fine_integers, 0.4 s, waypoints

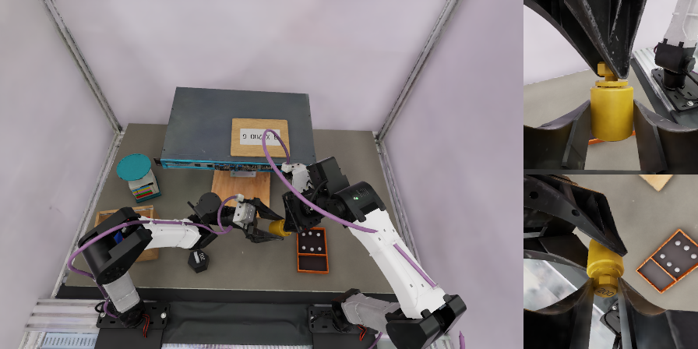R 192 -134 260, 26 53 -80, 59 -75 -31, 27. L 196 -110 222, -19 -97 12, -97 17 -16, 46. Camera -140 -46 964, 57 -1 -82, 2 -100 3
19220,-13450,26023,-25049,-7354,-5831,2698,19615,-11042,22174,9057,-12943,12394,4592

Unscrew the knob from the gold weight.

18982,-13555,26097,-22221,-16136,-7848,0,19727,-11076,22249,9096,-12849,12574,0
